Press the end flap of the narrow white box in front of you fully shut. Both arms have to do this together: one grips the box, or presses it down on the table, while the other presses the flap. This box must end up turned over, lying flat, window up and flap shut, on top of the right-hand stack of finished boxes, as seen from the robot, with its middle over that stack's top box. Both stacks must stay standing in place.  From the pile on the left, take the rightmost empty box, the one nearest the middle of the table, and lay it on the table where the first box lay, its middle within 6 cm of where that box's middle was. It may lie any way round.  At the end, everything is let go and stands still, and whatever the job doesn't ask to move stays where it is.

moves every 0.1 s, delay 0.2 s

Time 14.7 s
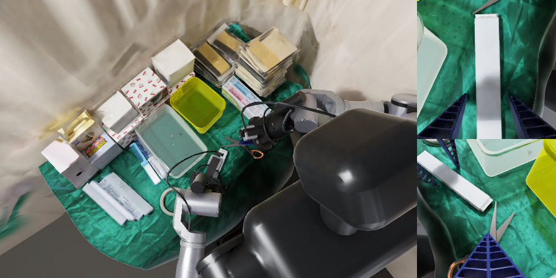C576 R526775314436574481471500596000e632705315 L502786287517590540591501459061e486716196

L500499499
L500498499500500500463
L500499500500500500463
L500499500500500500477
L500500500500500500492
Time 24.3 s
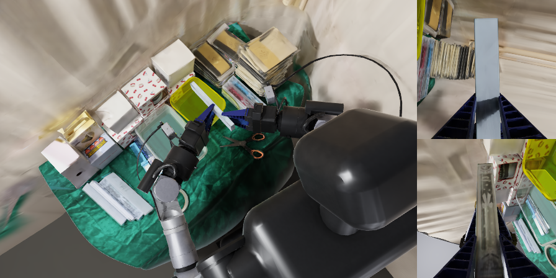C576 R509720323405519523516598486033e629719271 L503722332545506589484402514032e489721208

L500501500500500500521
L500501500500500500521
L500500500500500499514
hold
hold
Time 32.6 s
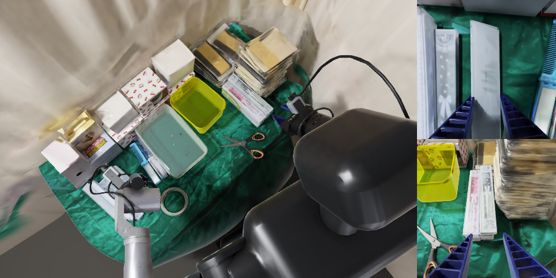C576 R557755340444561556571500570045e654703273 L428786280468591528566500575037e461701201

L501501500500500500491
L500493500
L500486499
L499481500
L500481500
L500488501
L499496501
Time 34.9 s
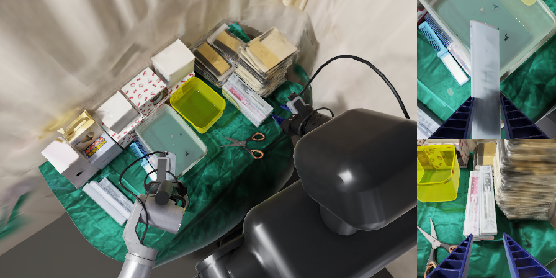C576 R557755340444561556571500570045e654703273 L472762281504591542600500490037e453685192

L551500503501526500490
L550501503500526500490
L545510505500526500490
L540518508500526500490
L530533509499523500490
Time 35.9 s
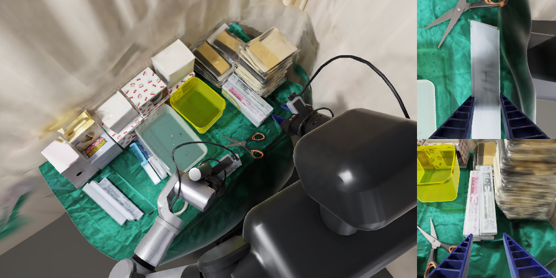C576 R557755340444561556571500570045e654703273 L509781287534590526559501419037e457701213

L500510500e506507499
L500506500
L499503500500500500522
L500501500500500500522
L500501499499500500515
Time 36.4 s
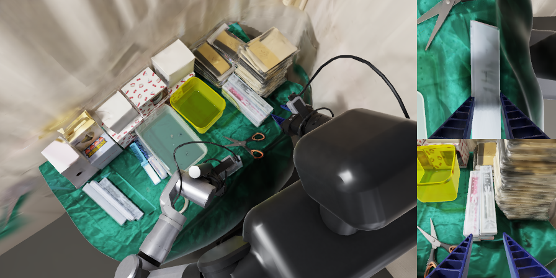C576 R557755340444561556571500570045e654703273 L509785287535590525558500418042e459704214

hold
hold
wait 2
L500493500
L500485500
L494470498
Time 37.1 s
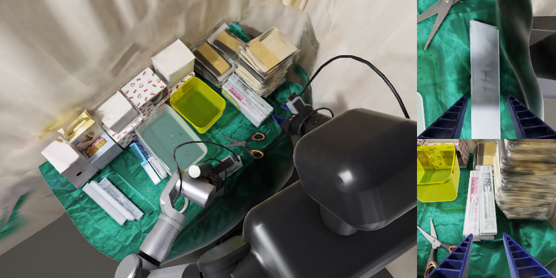C576 R557755340444561556571500570045e654703273 L509785287535591524558499419057e458702214

L488460493
L487463494
L489471494
L494484497
L498495499
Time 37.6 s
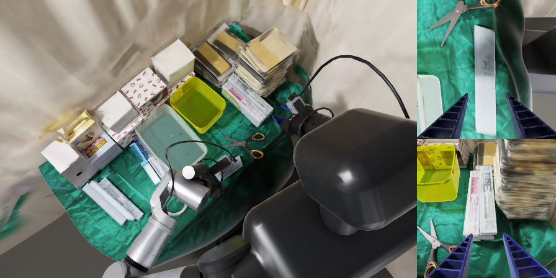C576 R557755340444561556571500570045e654703273 L504769284535591524558499418057e453695212

hold
hold
hold
hold
hold
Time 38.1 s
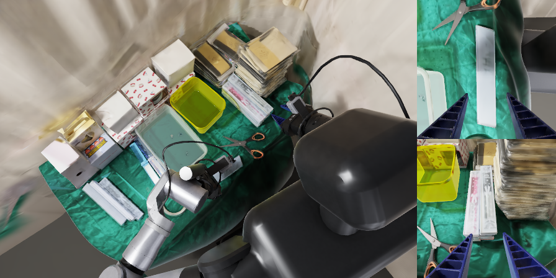C576 R557755340444561556571500570045e654703273 L504768284535591524558500418057e452693211

hold
hold
hold
hold
hold
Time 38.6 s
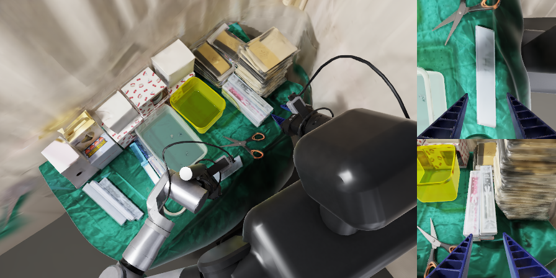C576 R557755340444561556571500570045e654703273 L504768284535591524558500418057e452693211

hold
hold
hold
hold
hold
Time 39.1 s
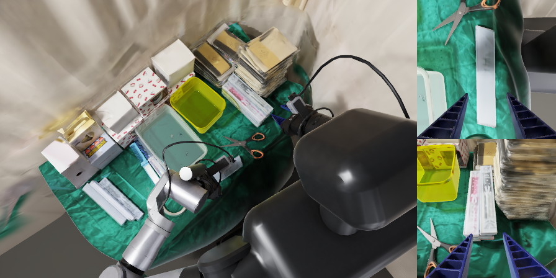C576 R557755340444561556571500570045e654703273 L504768284535591524558500418057e452693211

done
